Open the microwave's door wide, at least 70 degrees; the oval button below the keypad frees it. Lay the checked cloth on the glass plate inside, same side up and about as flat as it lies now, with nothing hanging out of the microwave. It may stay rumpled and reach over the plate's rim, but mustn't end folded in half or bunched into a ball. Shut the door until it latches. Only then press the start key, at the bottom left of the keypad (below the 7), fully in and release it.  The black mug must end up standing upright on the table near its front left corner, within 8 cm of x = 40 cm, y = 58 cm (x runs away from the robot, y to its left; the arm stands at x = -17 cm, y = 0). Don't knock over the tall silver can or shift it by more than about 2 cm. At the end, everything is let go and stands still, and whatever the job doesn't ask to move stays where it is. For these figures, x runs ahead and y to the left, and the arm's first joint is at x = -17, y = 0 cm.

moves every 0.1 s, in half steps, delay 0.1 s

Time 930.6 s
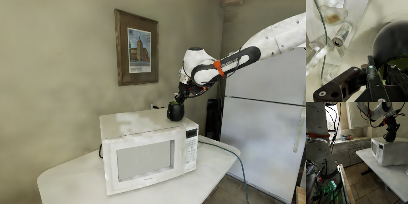C513 R542566473491590542428523435011e638491368

R501498498499500502492
R501498498499500502492
R501500498499500502492
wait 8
R499472497
R499444497500500500492
R487434469500494500492
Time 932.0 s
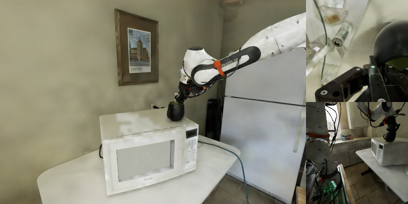C513 R542565473491590542427523435008e638491368

R474430442501488498492
R454446400501478498492
R441466369501470498492
R438482348501466498492
R443490341501464498492
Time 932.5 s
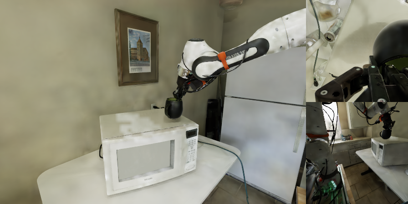C513 R535558459487590541432522430008e641489363

R447490343501464498492
R447488347503464499492
R445490353502464501492
R441492356504466501492
R438504365503466503492
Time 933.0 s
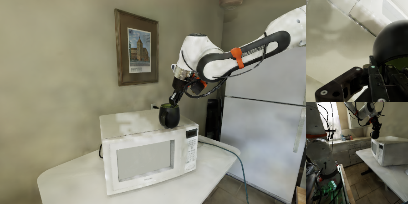C513 R523558429481591537448522418008e644486355

R433516372503468503492
R428536383503472503492
R422550393503474503492
R414568403503478503492
R404582412504480501492
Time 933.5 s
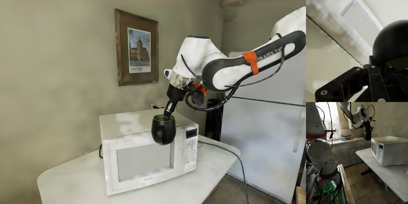C513 R512565403475591532463522410008e643486352

R396592415505482504492
R391596418505482504492
R385594417503484503492
R383590416503484503492
R376586416502484505492
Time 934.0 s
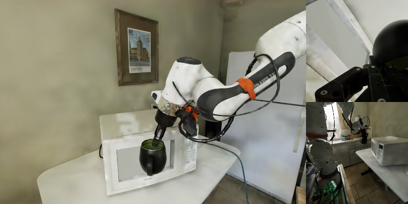C513 R499585385472591530474523406008e631491355

R374586415502482505492
R375588413502482505492
R373592413502484505492
R373592413501484507492e386592489
R372594412501484507492e387600481
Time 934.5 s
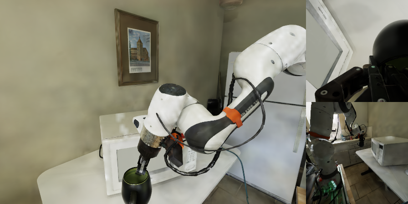C513 R484603367470592526484522404008e614501356

R374594415503484508492
R376596418506484507492
R389594434506486507492
R400594447506490507492
R421592473505494509492
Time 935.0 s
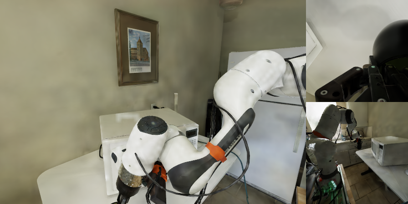C513 R469622350467592522494521402008e598516353

R437590490505496509492
R452578502505498509492
R461566506504498506492
R464548505504498506492
R467534502506498507492
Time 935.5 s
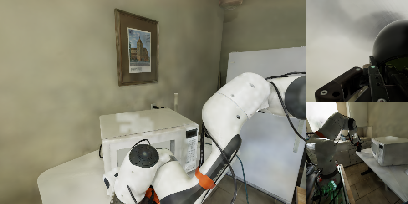C513 R464638347467592521496521402008e591528351

R468516500506498507492
R470506499506498507492
R475504499504498506492
R478504500504498506492
R478504500504500506492
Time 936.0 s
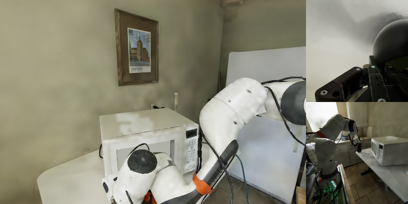C513 R463642347466592521496521402008e589531351

R478504500504500506492
R480504501505500504492
R487504501
R493504501
R497504501
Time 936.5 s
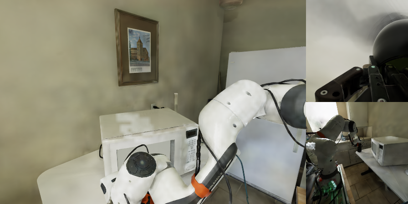C513 R460642347464590523495523403008e588533350

R502504501
R504504501
R506504502
R506504502
R506504502
R506504502
R506504502
R506504502
R506504502
R506504502
R506504502
R504502501500500500514
R500498500500500500505
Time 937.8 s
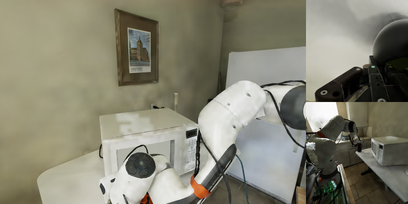C513 R460642347464590523495523403008e588533350

R500498500500500500517
R501494498500500500509
R499490497499500502523
R497488497499500502514
R509458488499498502517
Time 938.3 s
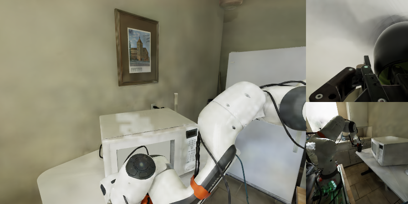C513 R460643347464590523495523403029e588533350

R521430480499498502509
R543400478500498500508
R568380480500498500505
R599368490501500498510
R625364500500500496506
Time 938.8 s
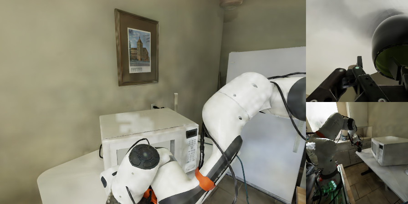C513 R461635345462590523495523403047e590528350

R643364508500500496511
R653366512500500496507
R624404507498500495505
R592440500
R561472492
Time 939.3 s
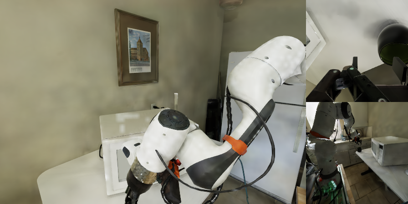C513 R477613347462589525494524403060e607506351

R539490490
R524494488
R516492487
R510486491
R507486494
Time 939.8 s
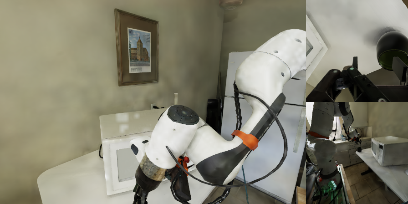C513 R484611347464590524494523403060e612502351

R504490500
R502496501
hold
hold
R496502499
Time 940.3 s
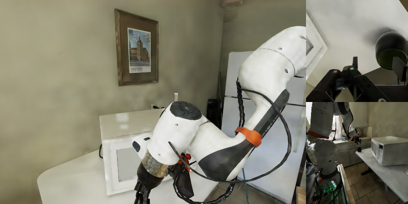C513 R485609347464590523496523403060e613500351

R496502499
R496502499
R496502499
R496502499
R496502499
R496502499
R496502499
R496502499
R496502499
R496502499
R496502499
R496502499
R496502499
R496502500
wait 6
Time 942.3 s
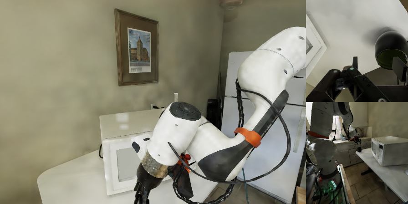C513 R484609347464590523496523403060e613501351

hold
hold
hold
hold
hold
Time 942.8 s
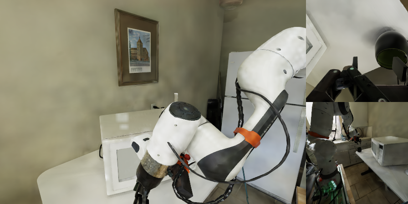C513 R484609347464590523496523403060e613501351

done
